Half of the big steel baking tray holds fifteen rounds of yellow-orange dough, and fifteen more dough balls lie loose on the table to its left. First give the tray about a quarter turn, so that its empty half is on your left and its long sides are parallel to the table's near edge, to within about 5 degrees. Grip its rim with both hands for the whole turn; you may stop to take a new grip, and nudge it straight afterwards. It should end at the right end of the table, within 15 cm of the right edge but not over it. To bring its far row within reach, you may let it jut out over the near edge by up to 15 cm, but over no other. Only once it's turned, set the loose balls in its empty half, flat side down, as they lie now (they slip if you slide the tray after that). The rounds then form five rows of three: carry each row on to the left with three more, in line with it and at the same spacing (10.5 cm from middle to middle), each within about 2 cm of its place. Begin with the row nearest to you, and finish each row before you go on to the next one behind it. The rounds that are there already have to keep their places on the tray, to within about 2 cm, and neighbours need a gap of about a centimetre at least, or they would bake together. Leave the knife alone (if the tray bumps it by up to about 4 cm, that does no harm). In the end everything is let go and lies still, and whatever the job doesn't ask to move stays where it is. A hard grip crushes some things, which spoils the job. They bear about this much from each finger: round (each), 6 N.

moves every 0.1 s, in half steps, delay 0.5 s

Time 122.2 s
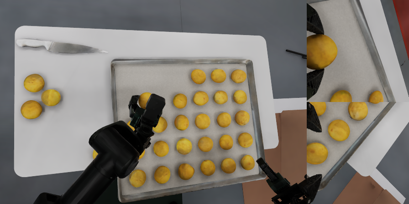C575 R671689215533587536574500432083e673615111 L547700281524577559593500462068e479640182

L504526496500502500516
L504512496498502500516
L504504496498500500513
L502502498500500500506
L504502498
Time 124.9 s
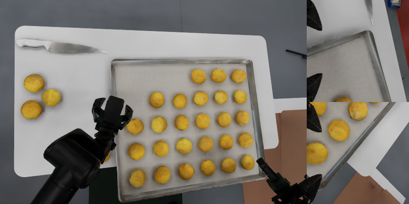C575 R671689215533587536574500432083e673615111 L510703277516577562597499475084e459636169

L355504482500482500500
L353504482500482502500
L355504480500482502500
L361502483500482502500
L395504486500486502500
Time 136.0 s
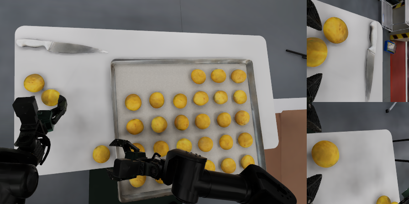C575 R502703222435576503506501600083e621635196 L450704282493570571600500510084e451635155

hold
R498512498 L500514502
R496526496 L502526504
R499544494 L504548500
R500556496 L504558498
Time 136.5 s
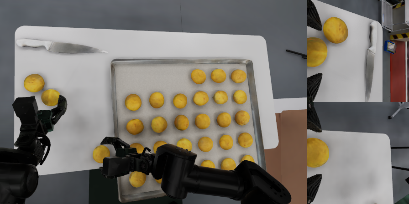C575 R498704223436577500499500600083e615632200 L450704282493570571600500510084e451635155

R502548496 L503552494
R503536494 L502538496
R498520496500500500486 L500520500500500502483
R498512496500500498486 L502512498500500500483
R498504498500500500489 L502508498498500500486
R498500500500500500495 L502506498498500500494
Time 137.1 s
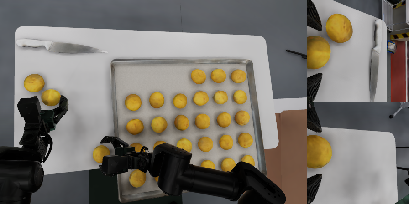C575 R497713223436577500499499600083e613634198 L450713282493569572600500510084e454637157

L502504498
L502504498
L502504498
L502504498
hold
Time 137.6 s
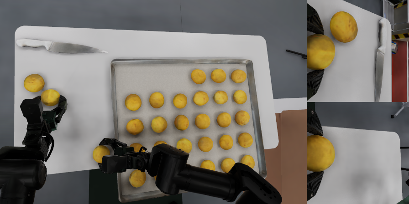C575 R497716222436577500499499600070e612635197 L450716282493569572600500510067e455638157

hold
L500500500500500500505
L500498500500500500505
L500498500500500500496
L500500500500500500494
L498500500500500500495
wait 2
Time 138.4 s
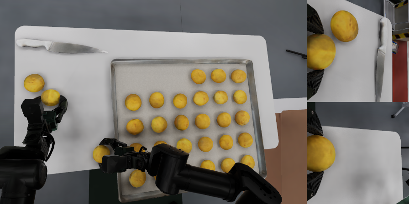C575 R497717223436577500499499600070e612635197 L450717282493570571600500510069e455638157

hold
R500500500500500500505
R500498500500500500505
R500500500500500500496
R500500500500500500495
R500500498500500500495
hold
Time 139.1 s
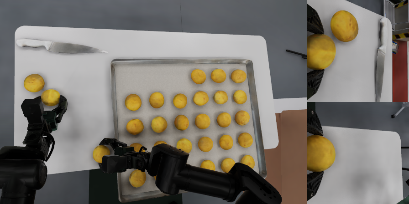C575 R497717223436577500499499600070e612635197 L450717282493570571600500510066e455638157

hold
hold
R500488500 L500488500
R500476500 L500476500
R498448504 L500446504
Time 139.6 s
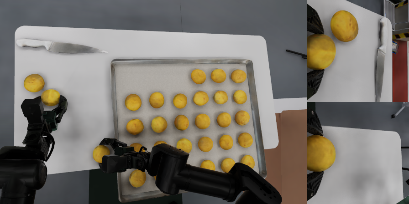C575 R497717223436577500499499600069e612634197 L450717282493570571600500510066e455638157

R499428506 L502424504
R497426506 L499424508
R497438506 L501438506
R500468504 L502466502
R499488506 L502484504
R504500504
R504500504 L502498500
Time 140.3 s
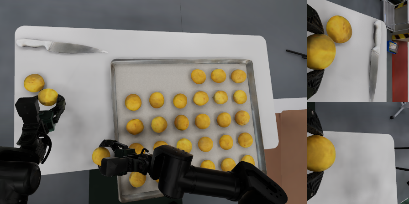C575 R497706222437578499499500600069e613633199 L450707281493570571600500510066e452636156

L502498500
L504496502
L502496502
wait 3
R511500513500506500500
R524500526500512500500
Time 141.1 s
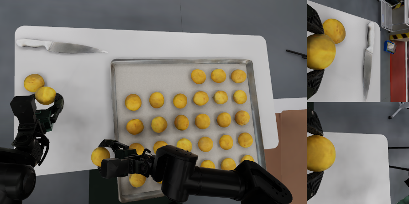C575 R497701222436577500499500600069e615631200 L450701282493570571600500510066e450634155

R553500557500524500500
R575500579500534502500
R593500599500544500500
R597500602498546500500
R595496601498546502500
R599498606500546502500
R599500604500546500500
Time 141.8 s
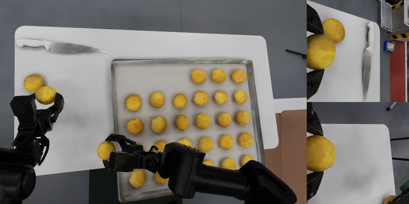C575 R504700231437577508511499599069e619632199 L450701282493570571600500510066e450634155

R602502606500548500500
R601500604498548500500
R603502604498548500500
R599500606500546502500 L516500505
R597500604500546502500 L531500509500504500500
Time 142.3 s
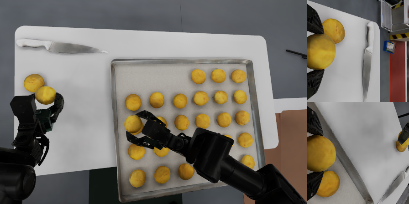C575 R529700257445577532550499587069e630635194 L450701282493570571600500510066e450634155

R599500604498548500500 L571498519500510500500
R595498603498548502500 L598498525500514500500
R591506603500544502500 L628498532500516500500
R589516597500542500500 L631498534500518500500
R557550558500528500500 L639496537500520500500
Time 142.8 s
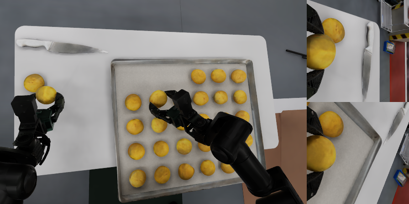C575 R555700285463577552581499559069e631636193 L452701282493570571600500510066e451635156

R522574524500512502500 L633496537500518500500
R502580496 L635496537500518500500
R501560494 L633498537500518500500
R496528498498500498514 L633496537500518500500e569508553
R496514498498500498514e501490510 L633498535500518500500e573504553
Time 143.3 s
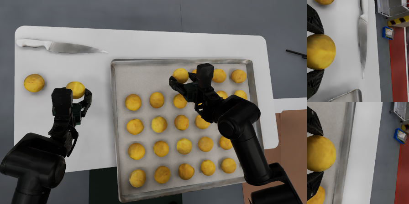C575 R578702310485576563597499524069e624632198 L478701289502570572600500497066e459639164

R496482502500500500512e517490508 L638498533500518500500
R508466501500498496505 L633498535500518502500
R516424496502500498500 L633496537500518500500
R521396488 L633496537500518500500
R565416468508504501500 L622510532500516502500
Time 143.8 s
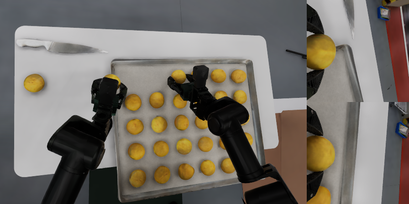C575 R579715311487577562598501520075e619632200 L512700298513570571598500482066e474641177

R597452447510508501500 L612524529500514502500
R623486427506510499500 L563554516500508502500
R615482429508510501500 L522576506e542478520
R617480431508510501500 L492574497e525482514
R619484429508510501500 L490554497
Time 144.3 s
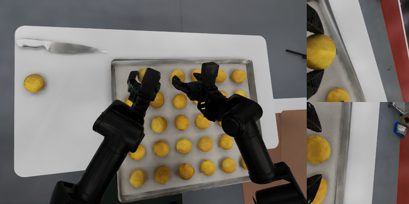C575 R585696309487575565598500519083e632632195 L549700307525569568594499465066e494636191

R617484431508510499500 L498524502500502502517
R611486430506510501500 L498512500498502502517
R581492447504506500500 L498502502500500502514
R558496463502504498500 L500500500500500502506
R524500480e508500475
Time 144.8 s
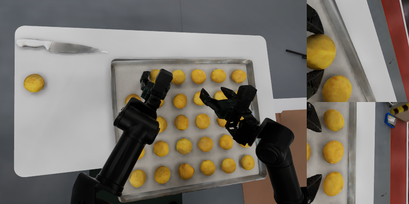C575 R612691294492571570599500511083e653636177 L557713310527569567593500462066e505631197

R509504493e497506490
R496504498
R498504498
R498504498
R498504498
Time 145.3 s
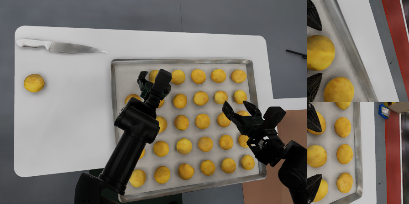C575 R633687282497567574600499505083e668632160 L557715310527570566593500462084e507630198

R498504498
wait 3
L500480500
L500460500
L474432500500496498500
L444420495500492498500
L400446493500488498500
L379482487500486498500e408512469
L359508481496482500500e413510466
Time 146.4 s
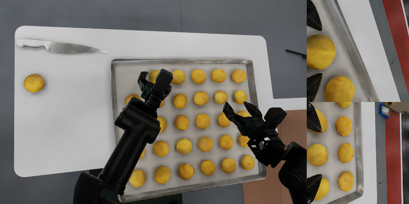C575 R633687282497567574600500504083e668632159 L557713309527570566592501462084e505631197

L359508483496482502500
L363502483498482500500
L359504483498482500500
L359506481496482500500
L361504481496482500500
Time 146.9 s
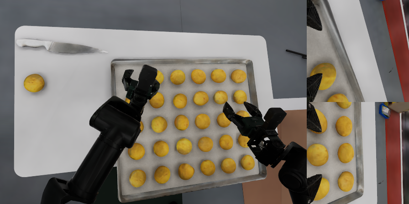C575 R633687281497567574600500505083e668632159 L536702307521571567596499471084e486634192

L361502481498482500500
L359504481498482500500
L359504483496482500500
L359504483496482502500e470492479
L357504482496482502500e474492481
